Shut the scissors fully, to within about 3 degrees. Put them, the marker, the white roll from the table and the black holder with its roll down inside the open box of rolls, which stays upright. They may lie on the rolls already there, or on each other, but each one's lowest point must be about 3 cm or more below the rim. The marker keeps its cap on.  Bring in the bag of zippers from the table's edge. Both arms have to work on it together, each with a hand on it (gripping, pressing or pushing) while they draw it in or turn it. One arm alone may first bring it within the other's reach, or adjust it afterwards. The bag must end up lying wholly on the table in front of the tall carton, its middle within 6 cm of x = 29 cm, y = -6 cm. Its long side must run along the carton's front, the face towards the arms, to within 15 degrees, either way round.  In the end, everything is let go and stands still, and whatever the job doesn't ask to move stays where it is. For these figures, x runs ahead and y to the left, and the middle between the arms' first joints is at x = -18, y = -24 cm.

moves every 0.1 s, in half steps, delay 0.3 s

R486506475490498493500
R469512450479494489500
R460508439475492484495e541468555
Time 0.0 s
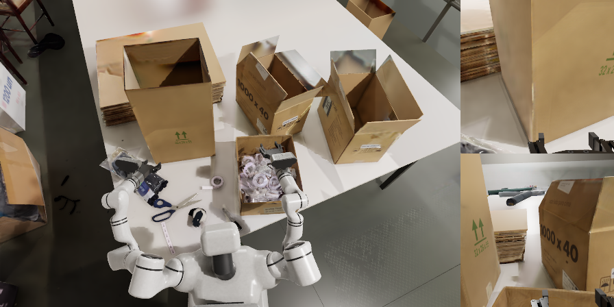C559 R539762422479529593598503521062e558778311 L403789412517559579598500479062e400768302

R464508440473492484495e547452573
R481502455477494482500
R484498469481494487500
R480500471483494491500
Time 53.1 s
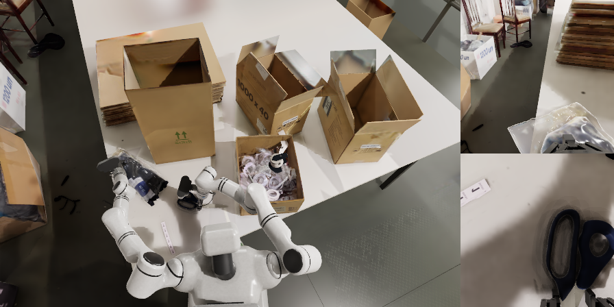C559 R457824372483598503515500599037e517735342 L345815429456555571585500552000e395746322

R504460500 L504508496
R508420501500502500490 L504508496
R517392511500506500490 L502508496
R527384514502508500490 L502508496
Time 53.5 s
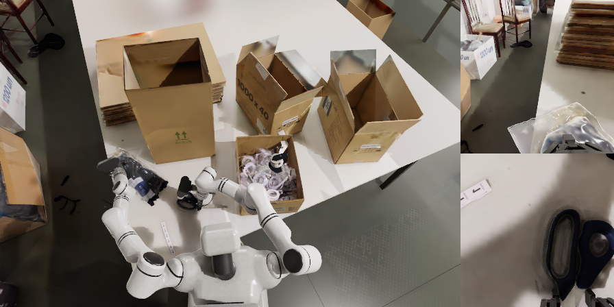C559 R458822371483599502515500599037e518733343 L345815429456555571585500552000e395746322

R519426513502506500490 L502508496
R506474506 L502508496
R502498500 L502508496
L502508496
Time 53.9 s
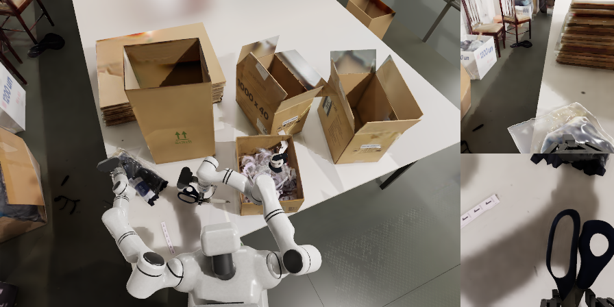C559 R461803373483598503520500598037e522726347 L345815429456555571585500552000e395746322

L502508496
L504508496
L504508496
L502508496
L502508496
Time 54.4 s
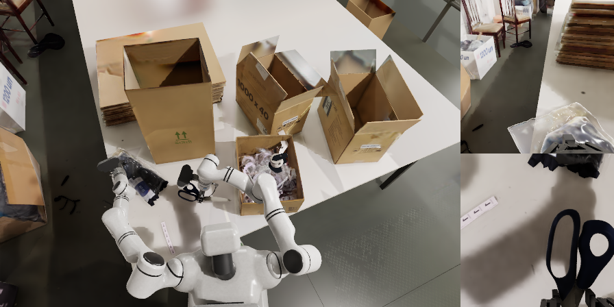C559 R461802373483599503520500598037e523725347 L345815429456555571585500552000e395746322

L502508496
L502508496
L502508496
L502508496
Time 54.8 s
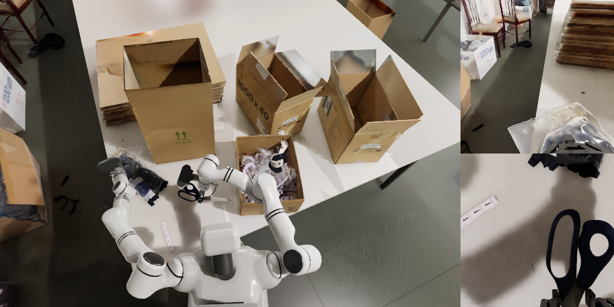C559 R461802373483599503520500598037e523724347 L345815429456555571585500552000e395746322

R510472503500502500490 L507508492
R520444505500504500490 L511508491496500498500
R521428511502506502490 L513508489
R515448509 L507506490
R517450509502504500490 L509506487496500498500
R522440507500506500490 L515506483
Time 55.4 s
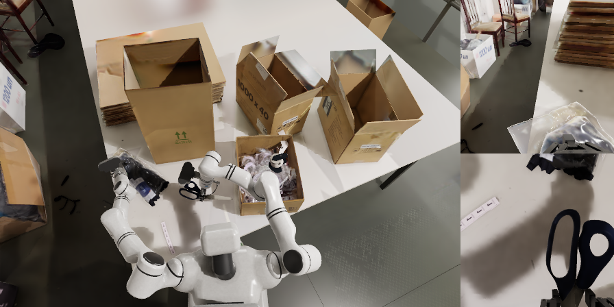C559 R464794374483599503522501597037e525721348 L347816428457556571585500552000e393745321

R523428512500508500490 L517506481496500498500
R517448509 L511508483
R525454512502506500490 L515508481494500498500
R539450513500508500490 L524508475492500495500
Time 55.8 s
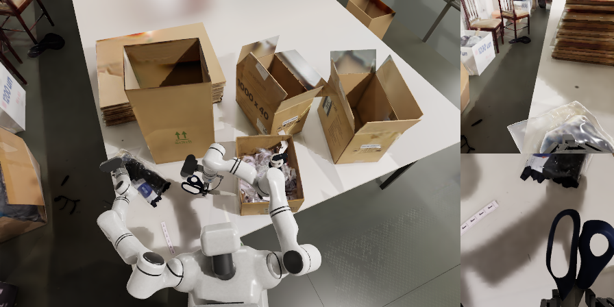C559 R469782375484599504526500597037e529715349 L350815427458557570586500551000e391745319

R545444517500510502490 L530508474492500495500
R553458519500510502490 L536508468492500495500
R561470520502510500490 L543510463492500495500
R571484523500512500490 L538510464492500495500
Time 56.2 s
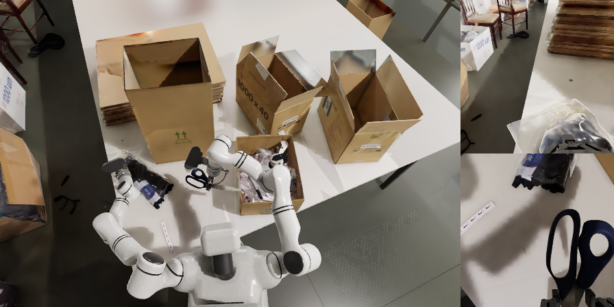C559 R475772377484599505531500595037e533709350 L355815424459560569586500551000e388743316

R571492523500512500490 L532510468492500495500
R575498525500512500490 L530510470492500493500
R571498523500512500490 L532510472492500493500
R573500523500512500490 L532512472492498495500
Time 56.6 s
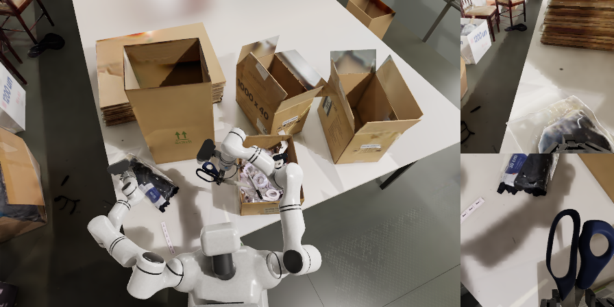C559 R488768381484599506537500593037e543708351 L363815419461564566587501550000e386742313

R571500523500510500490e550514499 L532512472492498495500
R573500523500510500490 L534512470492500495500
R575502523500512500490 L536512470490500493500
R573500523500512500490 L534512470490500493500
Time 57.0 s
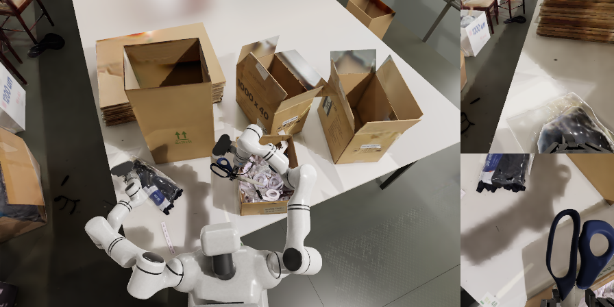C559 R502768385484598507544500590037e554709351 L369815415462567564587501550000e385741312

R571504523500512500490 L534512470492500493500e499508492
R571508521500512500490 L538512470492500493500e501510492
R573512521500514500490 L536514470492500495500
R567526522502514500490 L538514470490500495500
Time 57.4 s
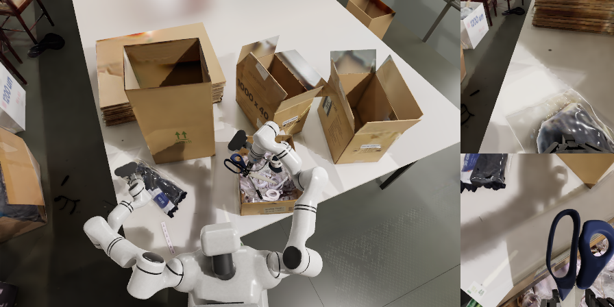C559 R516768390485599508550500586037e563710350 L375815411465571561587500550000e384740312

R559540522502514500490 L540514471490502493500
R555546518500512500490 L542514471493502491500
R545554515500512500490 L540514471492500493500
R535564510500512500490 L538514468490500493500
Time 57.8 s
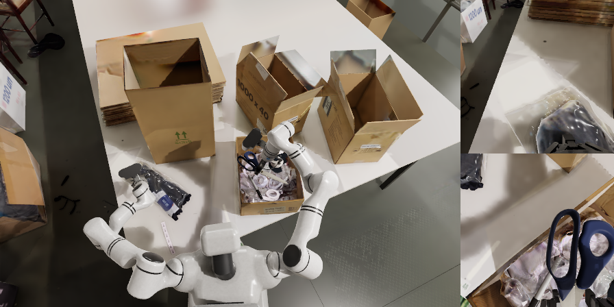C559 R530773393486599510558500581037e571713348 L381815406466574559587501549000e384741312

R530568508500510500490 L540514469490500493500
R524570506500508500490 L542514469490500493500
R516572505500506500490 L544514467490500493500
R512566503500504502490 L542514469490502493500
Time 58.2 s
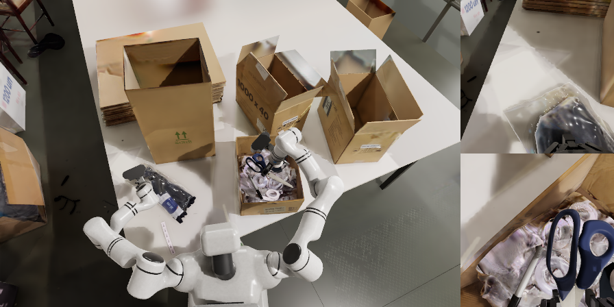C559 R538785396487599511564500577037e577720345 L388815403468576556587501549000e384741312

R506536500500504502516 L529514478492502493500
R502512500500502500516 L517514485494500496500
R498500504500500500512 L511514489
L509514489
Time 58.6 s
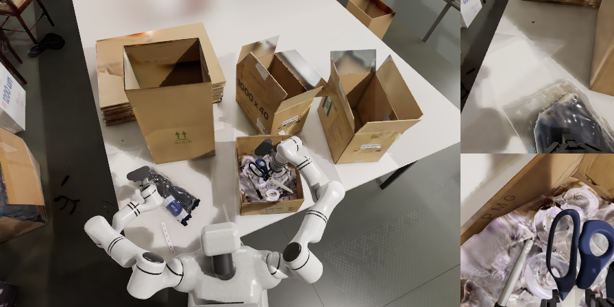C559 R540797396487599511567501574039e579726344 L393816399470579554588500548000e385740313

L509512489
L509512489
L509512489
R494474500 L509512491
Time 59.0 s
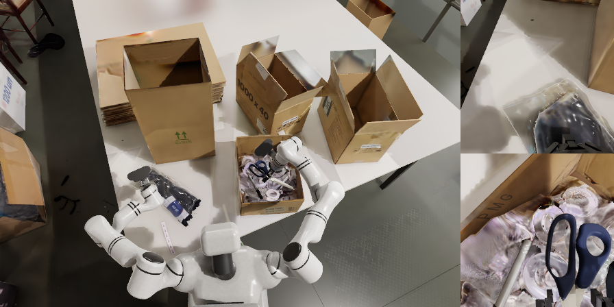C559 R540796397487598511567501574051e579726344 L394816399470579553587501548000e385740313

R488450499 L509512491
R486442501 L509512489
R490456501 L509512489
R488468501 L509512491
R484474499 L509512491
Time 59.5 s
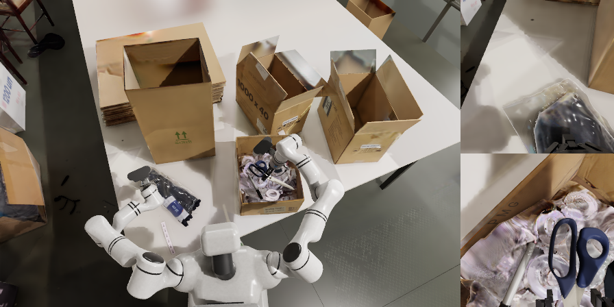C559 R538789396487599511567500575051e577723345 L394816399470579553587501549000e385740314

R484478499 L509512489
R488484499 L509512489
R490486499 L509512491
R490486499 L509512491
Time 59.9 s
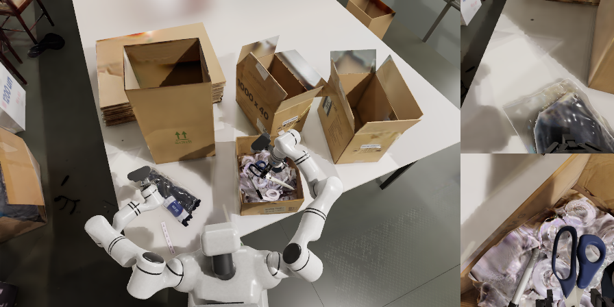C559 R535784396487599511567500575051e575720346 L394816399470579553587501549000e385740314

R490486499 L507512490
R490486497 L509512491
R492490497 L509512491
R496496500 L509512491
